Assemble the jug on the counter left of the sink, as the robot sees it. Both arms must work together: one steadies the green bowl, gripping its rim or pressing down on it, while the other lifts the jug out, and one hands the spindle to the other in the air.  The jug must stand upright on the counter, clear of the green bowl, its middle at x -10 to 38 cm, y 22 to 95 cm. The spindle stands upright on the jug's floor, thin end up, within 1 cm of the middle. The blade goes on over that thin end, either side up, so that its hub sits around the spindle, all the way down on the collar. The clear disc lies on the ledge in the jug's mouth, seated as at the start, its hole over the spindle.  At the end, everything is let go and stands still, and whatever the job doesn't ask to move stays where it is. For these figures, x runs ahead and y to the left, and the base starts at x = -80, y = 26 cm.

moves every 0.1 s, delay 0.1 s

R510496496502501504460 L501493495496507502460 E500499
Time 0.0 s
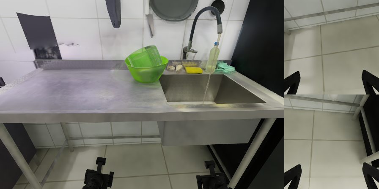C529 R587688364506560580599485504089e582658212 L447687365495559580599513497089e451658213 E500529

R520492491504502508460 L503486491493514505460
R527491487506503510460 L498480490493516507461
R525493486505503510481 L492478491493515508481
R522492486505502510500 L495480490492516507500
R520488487505502510500 L499478491492517507500
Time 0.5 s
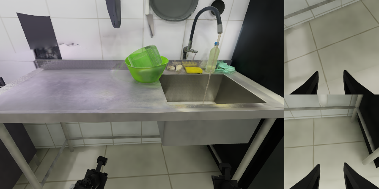C529 R600684359501554584600502497035e583658206 L450681358511571569593516469035e431654214 E500529

R515481488504501509500 L497476492493517507500
R510477488503500508500 L496476492492518508500e439471520
R499472492502498504500 L496476491492519508500e438466522
R492471494500496502500 L496475491491519508500e442454524
R486471496498495500500 L496474490491519508500e443449526
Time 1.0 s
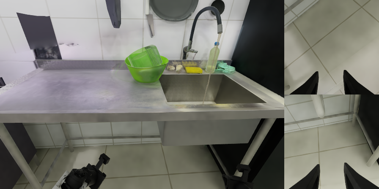C529 R605673355496549587599513497035e583657202 L451675353522580556581518444035e409644220 E500529

R484468497497495498500 L495472490491519509500e445447529
R484465499498496497500 L494471491491519509500e448448532
R485468499498496498500 L494471490491519509500e454448535
R485468500498495498500e518496506 L494470491491519509500e460449535
R485468500498495497500e522496507 L493469494492519508500e467452534
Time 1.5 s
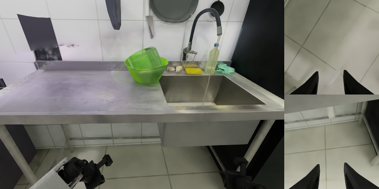C529 R597659351492553584599512502035e586656201 L454667344529591531554511417035e387625233 E500529

R486467500498495497500 L497461497494518508500e474454535
R487467500498496497500 L502454497494518509500e479456537
R485468500498495498500 L508443501497515508500e486460537
R485468499498494497500 L513434504500513508500e495471536
R490466498497495495500e588465515 L516428508503509507500e524513528
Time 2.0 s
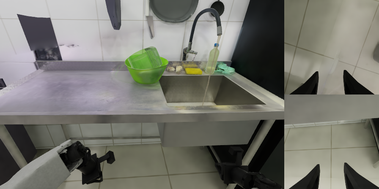C529 R590646351487555582599511508035e598654205 L456655341526595516534506406035e380613244 E500529

R484461497496494495500e592457522 L520427512506504505500e539532525
R479457496496493495500e592451529 L528436510506502503500e547538527
R478453496496492495500e580443530 L536445501503502502500e539517526
R479451496495492494500e568436529 L533443506506504500500e526491524
R485462496496494495500e557432519 L519458508504500501500
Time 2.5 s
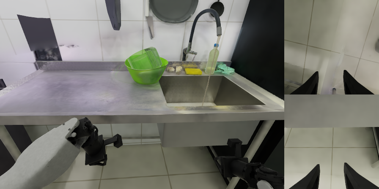C529 R584634350484560579599508514035e624640211 L466627344520596520525515404035e391617255 E500529

R486463497497494495500e545436517 L510458509505501501500
R494477498498497496500e535441508 L507473505502499501500
R500487500 L507485502500498501500
R498480500500498498500 L511472504502500501500
R496486498498498499500e518452504 L510477502500499502500
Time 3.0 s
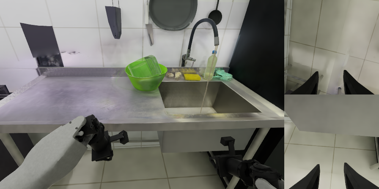C530 R579636350483561577598505518035e638631216 L467628346518595524525519405035e395621258 E500529

R491478499498497499500e521448511 L512464506504501501500
R499480501499498497500 L509470505502498502500
R499470504500498497500 L513463506504501501500
R497481501e513454508 L511471504501499502500
R489479498498497499500e515451512 L514464505503501501500
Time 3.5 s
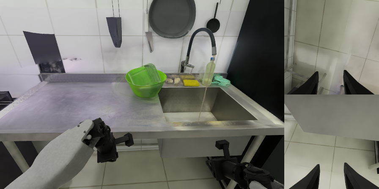C529 R576642348480563575597504522035e645627218 L473630346516595527524523406035e400624257 E500529

R498481500499498497500 L510470505
R506481506 L506481503500498502500
R497482501500498498500e506458506 L509473505502499502500e512474501
R494490497498498499500e506453504 L510477503500498502500e515473498
R494476500498497498500e503454507 L514465505503500501500e515468503
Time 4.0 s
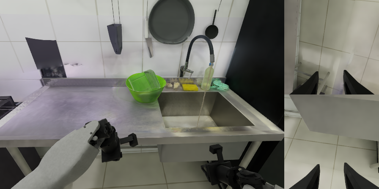C529 R571646349479566572597504525035e646620223 L475628351514594529522526406035e401623263 E500529

R501473506e499459504 L511471504501498502500e515470499
R494472503500498499500e498460505 L513464505503500502500e513466503
R496484499e497461501 L511471503501498503500e514469499
R493478499498497498500e497461503 L513463505503500502500e514466503
R497481501e497462502 L510470504501498502500e514469499
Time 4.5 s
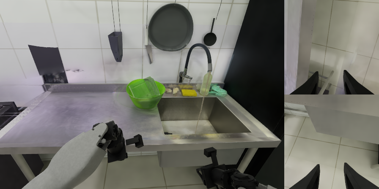C529 R564650345477567570596503528035e645617223 L476628348512594533521530407035e402625260 E500529

R495473502499498498500e496461505 L513463505502500501500e514465503
R496480501e496462501 L511470503500498502500e515468499
R493476501499497498500e495462504 L513463506503500502500e514465503
R496482501e495463501 L510471505501497503500e515468499
R493475501499497499500e495463503 L513462506502501504500e508457509
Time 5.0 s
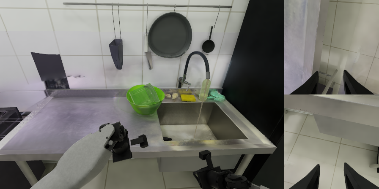C529 R563659347476569568595502532035e646621228 L482632351510593537520534408035e408630264 E500529

R496481501e495464501 L510470505500500504500e508460505
R492476500499498499500e494464504 L511459508501501505500e504451514
R489471499498497498500e495471508 L506454514501506508500e489436531
R486463501498496498500e496478513 L506453516501513511500e484433540
R486461504498497499500 L496459521501516512500e485444536
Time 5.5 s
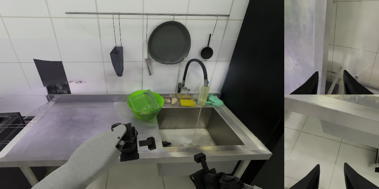C529 R560660346475573564593500536035e647621231 L491630352507593535508535407035e410624271 E500529

R485462506 L490468523501519512500e488457530
R485467509498500501500 L491477520499520511500e490464524
R484469511497501503500e496491528 L492481518500517510500
R485470516497504505500e497489531 L492484516500516509500
R491465524498507505500e494489533 L494485515499516509500e491467517
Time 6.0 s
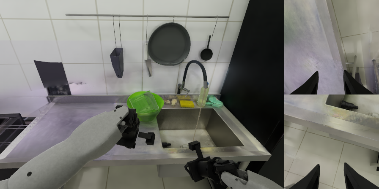C528 R553648350473575560593505536035e643621241 L488623360501595532474532409035e406609283 E500529

R496465531500509505500 L495487514498516509500e489462518
R494473531500509506500 L492482517499518510500e490460518
R492482526498509507500e489494526 L490477521501518509500
R491485524497509508500e494488527 L491478519501516509500
R498485518499506504500 L496488511501509505500e493471510
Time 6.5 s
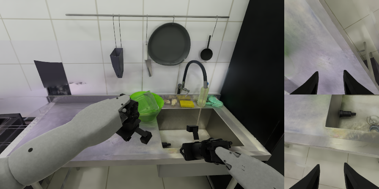C528 R549637362474575561596517521035e639620254 L485618366495595530443522421035e403596289 E500529

R504481521502507502500 L499493508499508504500e492468510
R500487517500507504500e501485517 L494488510500510505500
R495492514498505505500e502482518 L493480516502510505500
R500491512499503502500 L496488509501505503500e495473507
R507485515502504501500 L499495505500504503500e494471506
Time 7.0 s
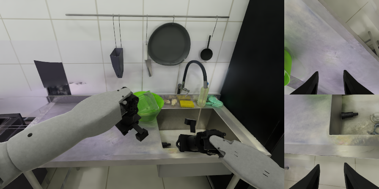C528 R547630370475574562596524510035e638615263 L484615369492596528428514432035e401586293 E500529

R504492511500504501500e505484510 L497492506500505503500
R500497507499503502500e506483511 L496484511502505502500
R501493509500503501500 L497488509502504501500e496477504
R506487513501504501500 L498495506501504502500e495474504
R502493509500503501500e503487508 L497492506500504503500
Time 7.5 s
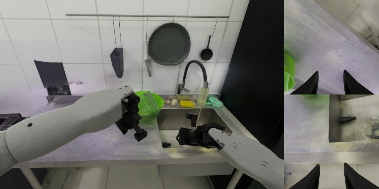C528 R548628374477574563596526505035e639610267 L484616369491596527422510438035e400578295 E500529

R499496507500502502500e505484509 L497486509502503502500
R501494505 L499490506
R506493506 L500496503e498483502
R505497503 L501498502e498484502
R503500501 L500493504
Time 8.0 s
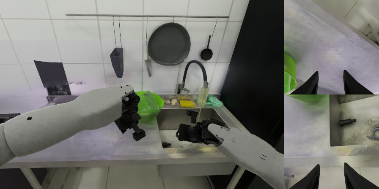C528 R547626376476573564596529503035e639607270 L483615370489596527420507441035e399573296 E500529

R502501501 L499490506
R502501501 L499494504
R502500501 L499498502
R502499501
hold
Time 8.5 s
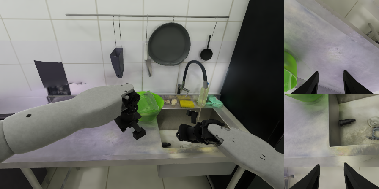C528 R548626376477573564596528503035e639607270 L483613372489595528420508441035e399571297 E500529

hold
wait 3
B505500499
B510499500
B515499500
B518498501
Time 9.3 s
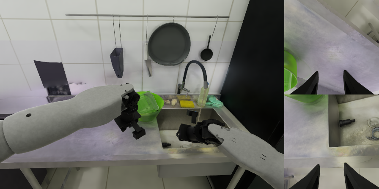C528 R548626376477573564596528502035e639607270 L483613372489595528420509441035e399571297 E500529

B520498501
B520498501
B520498501
B520498501
B520498501
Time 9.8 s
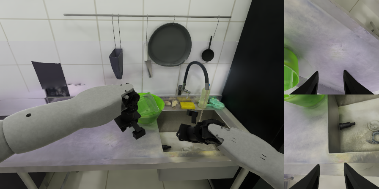C529 R544630373477573564596528502035e635610266 L479616370489595529419509441035e394574295 E500529

B520497501
B520497501
B520497501
B520497501
B520498502
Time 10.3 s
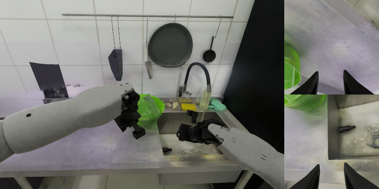C529 R546630379477573564596528502035e637611272 L481617376489595529420509441035e397574301 E500529

B520498502
B520498501
B520498501
B520497501
B519497501
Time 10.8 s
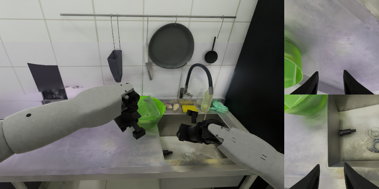C529 R547626376476573564596528503035e639607270 L481613371489595528421509440035e398571295 E500529

B519497501
B519498501
B520498501
B520498501
B520497502
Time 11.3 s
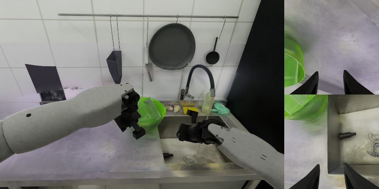C529 R549626377477573564596528502035e639606269 L483612373489595529419509441035e399570299 E500529

B520497502
B520497501
B520498501
B520498501
B520498501
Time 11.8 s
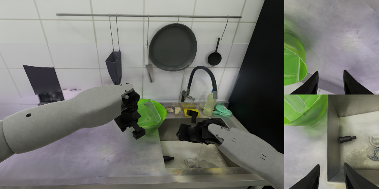C529 R548627377476573564596528503035e640607271 L483613373489595528420509440035e399571297 E500529

B520498501
B520497501
B520497501
B520497501
B520497502
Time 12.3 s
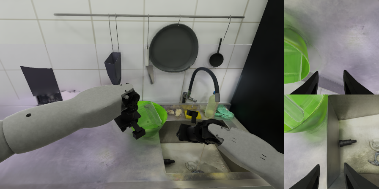C529 R552622376476573564596528503035e644603270 L487609371489595528420509440035e404567295 E500529

B520498502
B520498501
B520498501
B519498501
B519497501
